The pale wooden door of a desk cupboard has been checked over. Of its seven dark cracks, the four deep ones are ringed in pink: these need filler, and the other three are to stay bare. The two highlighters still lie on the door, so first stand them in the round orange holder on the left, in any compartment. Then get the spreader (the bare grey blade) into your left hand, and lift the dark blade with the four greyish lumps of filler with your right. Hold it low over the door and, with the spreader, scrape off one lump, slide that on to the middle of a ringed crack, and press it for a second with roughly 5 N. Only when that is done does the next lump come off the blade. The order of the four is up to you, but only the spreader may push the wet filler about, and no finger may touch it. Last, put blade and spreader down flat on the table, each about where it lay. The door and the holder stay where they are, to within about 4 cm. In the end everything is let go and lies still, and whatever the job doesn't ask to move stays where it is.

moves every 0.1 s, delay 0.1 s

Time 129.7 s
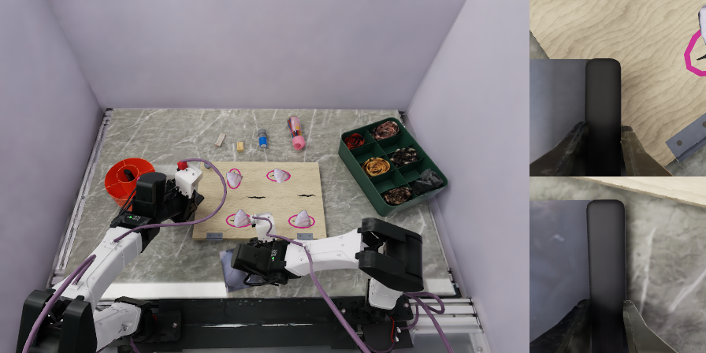C558 R506738332488579560597496524020 L457712361545561565582499443020

hold
R498498500500499501514
R496497500500499502500
R493495500501499503511
R487493499500499507500
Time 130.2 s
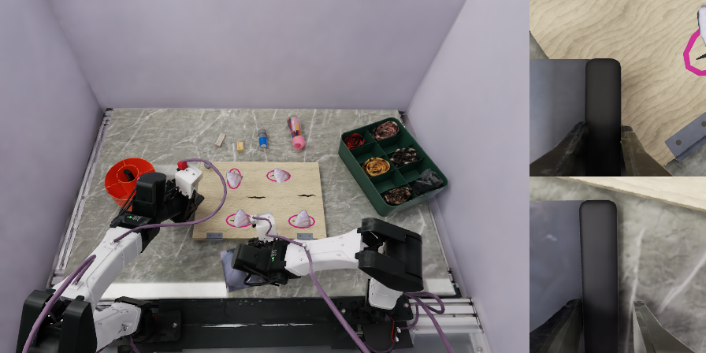C558 R507738332490579561597493524031 L457712361545561565582499443020

R485488499499500509504
R485483498498500509505
R488472499498500509500
R490461500498500510500
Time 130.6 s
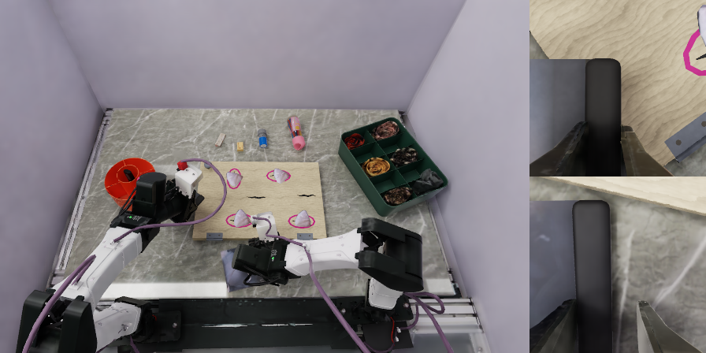C558 R509738333492578562596490525036 L457712361545561565582499443020

R506451505499500511500
R521446509499499511500
R541446515499499510505
R556454516498499507505
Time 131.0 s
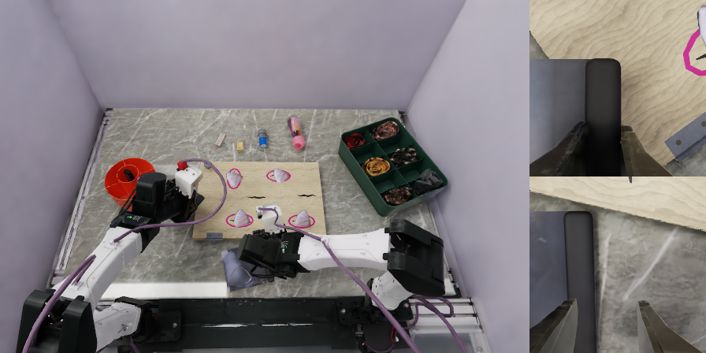C558 R513725336490577564597493524037 L457712361545561565582499443020

R565463512496497504506 L505500498500502500490
R564466510495495503500 L511500496501504499490
R561469509495493503500 L527503488502510499490
R559472508495492503500 L541505481502515499490
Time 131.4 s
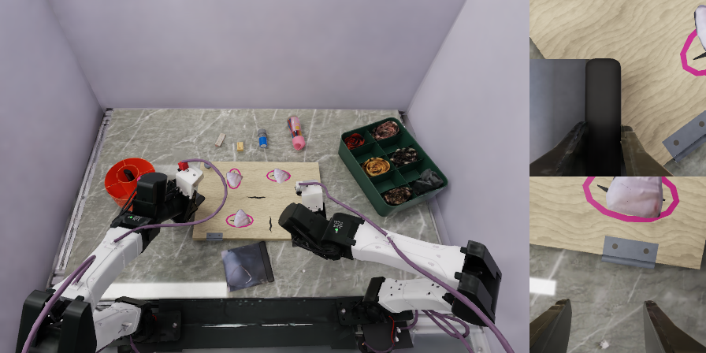C558 R535710344492575566598495517043 L458712360547561564581499442020

R554483507495490503500 L555510472502520498490
R549491507496488503500 L561516466501523498490
R542498508496486504500 L564522461500524498490
R538503509497485505500 L565524460499525499490
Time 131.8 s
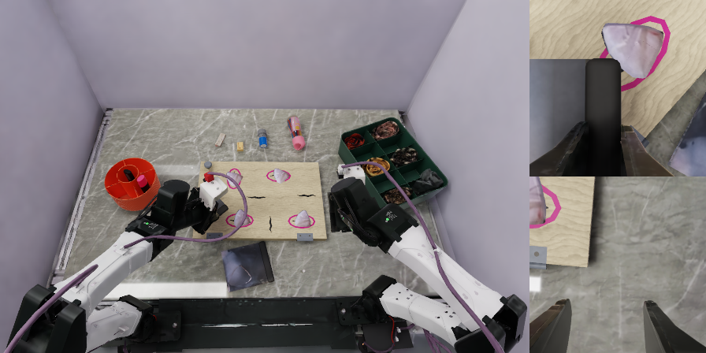C558 R560703349499577564599492512043 L476711352561558553565501424020

R532505510498484506500 L564527460498525499490
R528504513500483507500 L563527460498525500490
R514502513503483509500 L563524460499525499490
R504501513504483509500 L564520461499526499490
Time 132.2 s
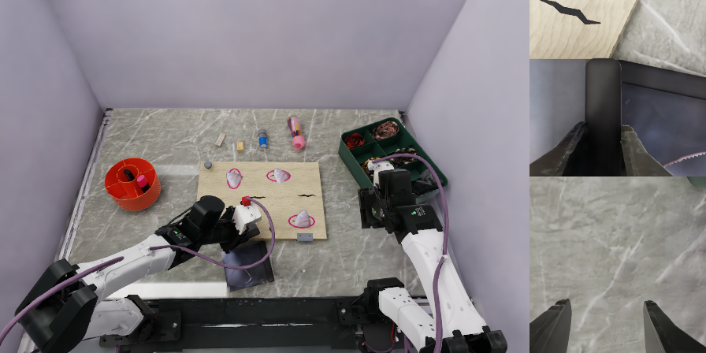C558 R577705351501582558599491511043 L495716340573559535543499410020

R490498512506484509500 L567513464501526497490
R483496512507486509500 L570507467502526496490
R481494512508489509500 L569506469503525494490
R482494511508492509500 L566509471503523494490
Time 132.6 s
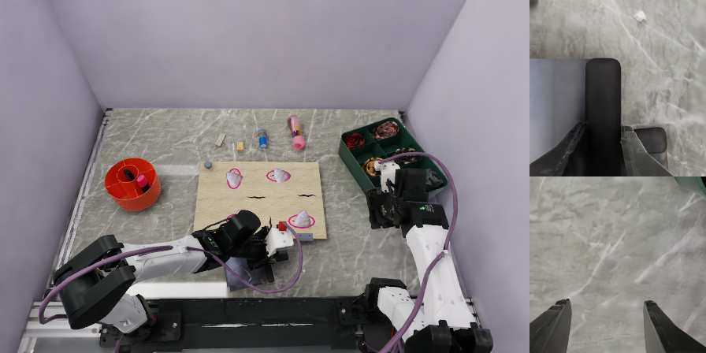C558 R583706351496584555598492519043 L517723325579561508513497401020

R484494511508494509500 L552516478503518495490
R484494511508495509500 L541521483502514496490
R486494511507495508500 L523528490501508497490
R488494510507496507500 L512531495501505498490
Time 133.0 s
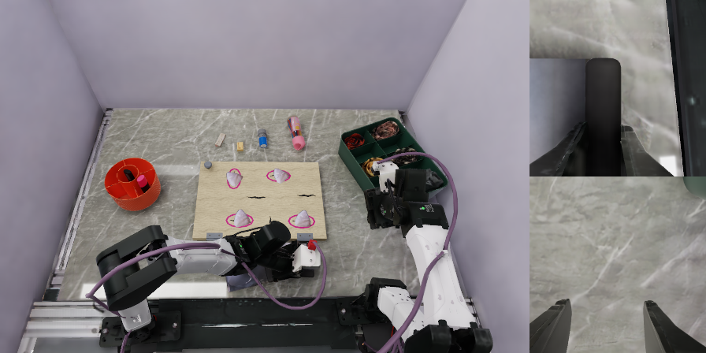C558 R581706351493583555597494522043 L532728317581558494494497400020

R490493509506497505500 L504528499500502499490
R493495506505498503500 L500526498
R496496503503499502500 L497521497
R498499501 L495520496499501501490
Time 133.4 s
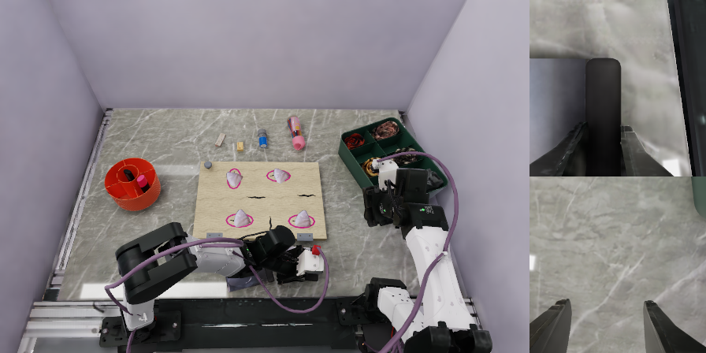C558 R579705354487579559597497525043 L536734317582557491491498400019

L493518495
L492517495
R500501499 L492517495499500503490
R501502499 L492516495499500503490
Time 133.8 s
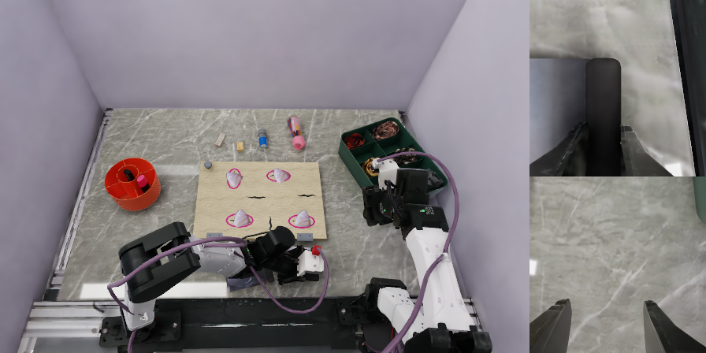C558 R578705354486578560597498526043 L536735317582557491491498400019

R501502499 L491517496499500503490
R501502499 L492515497499500503490
L495510498
L496508498
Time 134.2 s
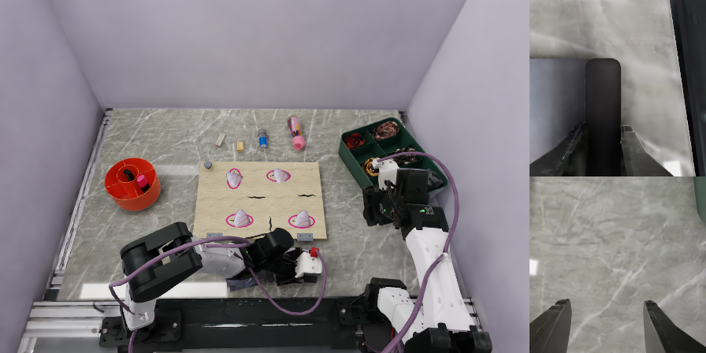C558 R578705354486579560597498525043 L535737316582557491491498400019

R502501499 L496508498
R502501499 L496508498
L496507498
L496506499
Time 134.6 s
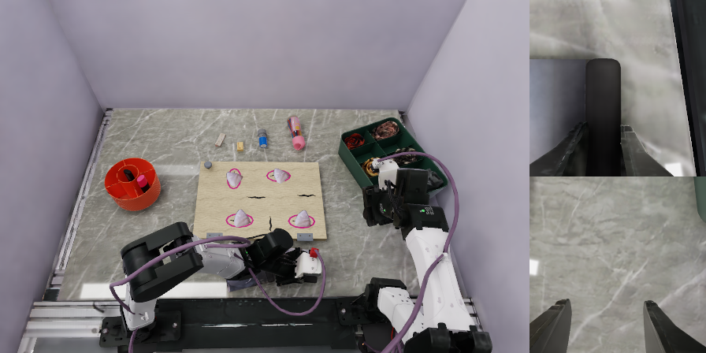C558 R578705354486579560597498525043 L535737316582557491490498400019

L496506499
L496505499
L496505498
L499499499499500500514
L503493499500501498500
L506486500501501496511
L509480502502501494500
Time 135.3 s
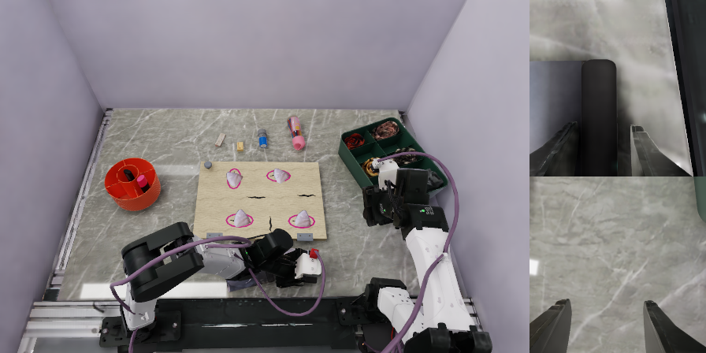C558 R578705354486579560597498525043 L535737316582556490489498401031

L509474502502501494504
L508468503502500494500
L503455503502500494500
L498443504502500494500
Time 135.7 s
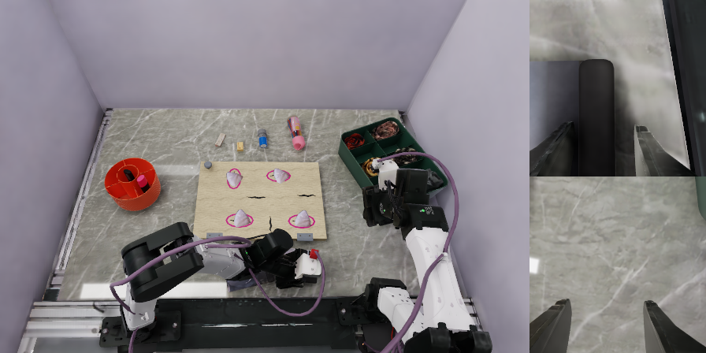C558 R578705354486579560597498525043 L535737315582557489489498401035

L481429505503500493500
L467422506504500492500
L448423507503500493508
L436432504502501496508
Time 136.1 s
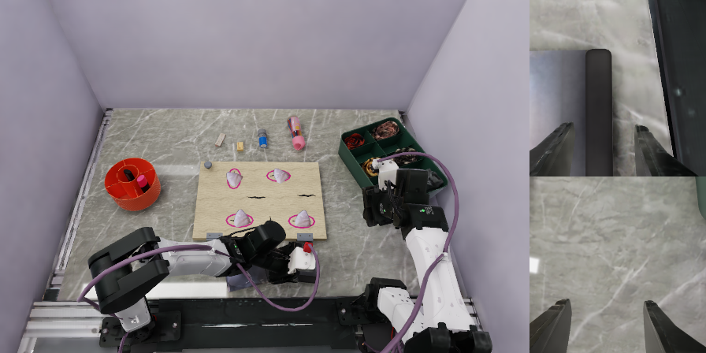C558 R578705354486579560597498525043 L528722316583555491489500401036

L431453500500502499507
L429472496499502502500
L431494493498503503500
L434507491497503504500
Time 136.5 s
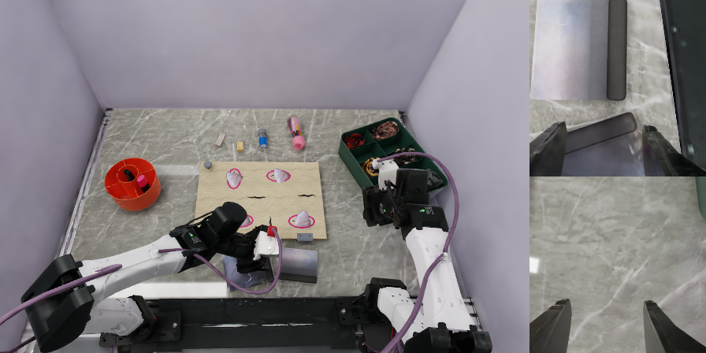C558 R578705354486579560597498525043 L508708319584554495493502400043

L449509491497504502500
L463505490498504501500
L482497491499505499500
L493492493501505497500
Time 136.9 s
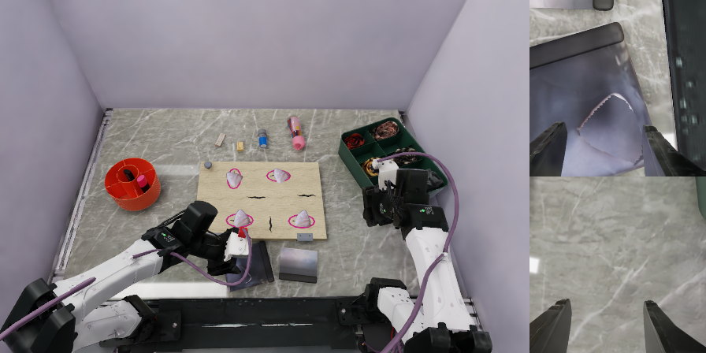C558 R578705354486579560597498525043 L491714318580559493493497400043

L499488495501504496500
L501486498502502495500
L502486499502501495500
L502486500502501495500
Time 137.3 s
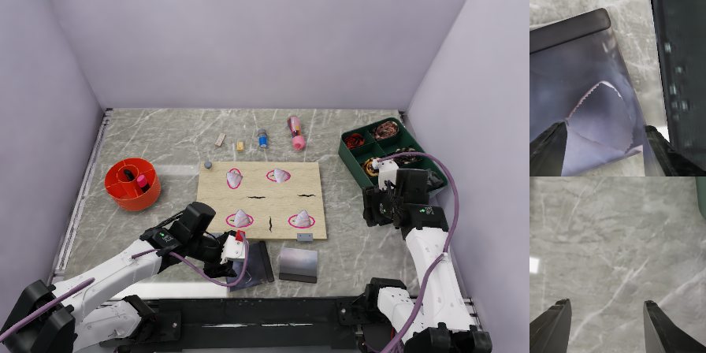C558 R578705354486579560597498525043 L490715317580560490490497401043

L502487500502501495500
L502491500501500497500
L502494500
L502497501
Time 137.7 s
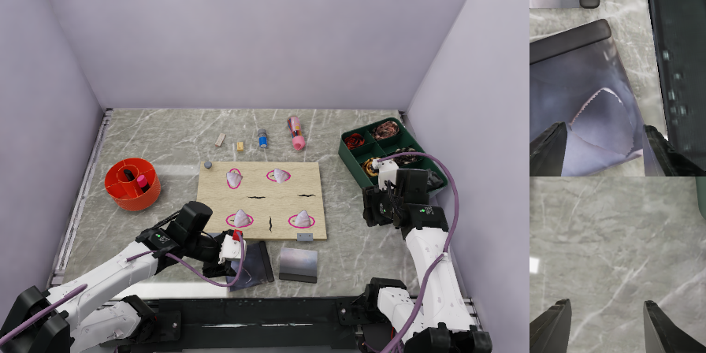C558 R578705354486579560597498525043 L490712317582557491490498401043

L501498501
L501498501
L501498501
L501498501
L501498501
L501498501
L501498501
L501498501
L501498501
L501498501
L501498501
hold
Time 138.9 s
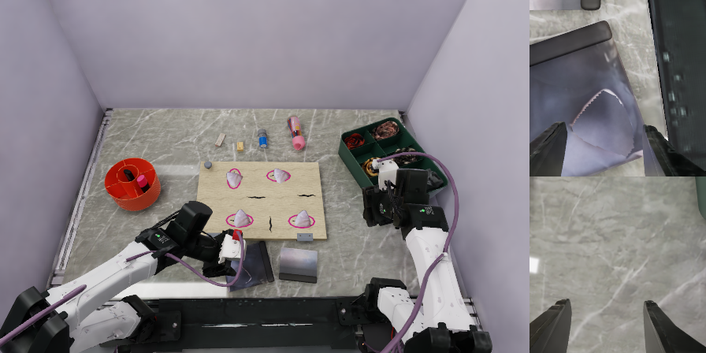C558 R578705354486579560597498525043 L490712317582557491490499401043

hold
hold
hold
hold
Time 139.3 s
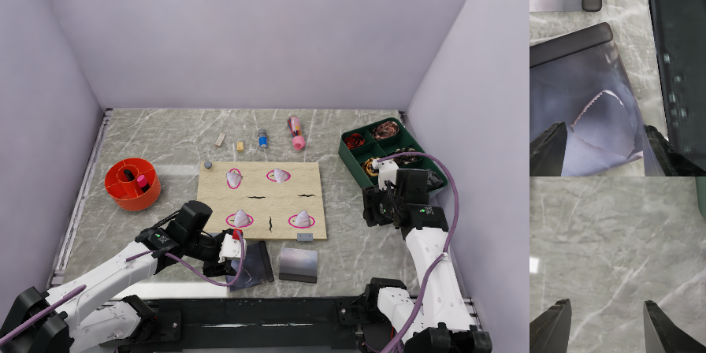C558 R578705354486579560597498525043 L490712317582556491490499401043

hold
hold
hold
hold
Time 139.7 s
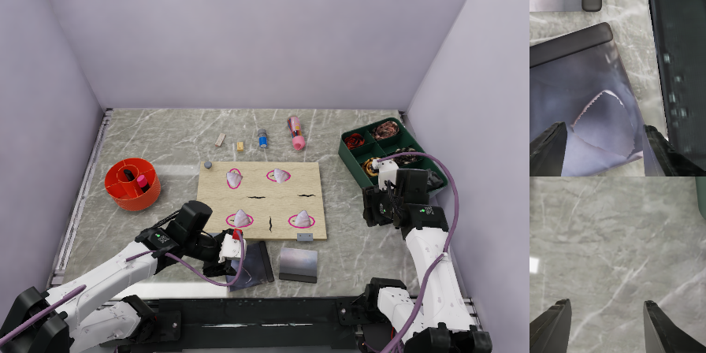C558 R578705354486579560597498525043 L490712317582556491490499401043

hold
hold
hold
hold
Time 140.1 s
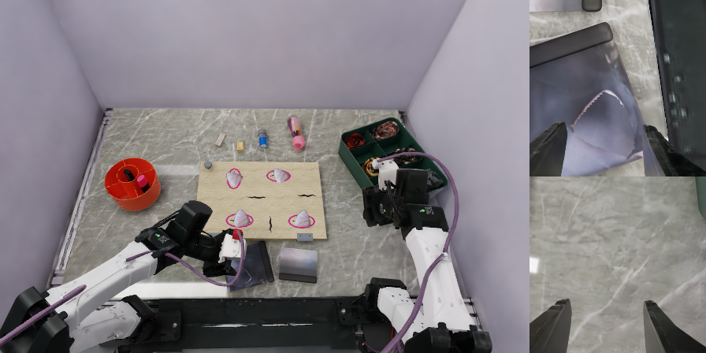C558 R578705354486579560597498525043 L490712317582556491490499401043

done
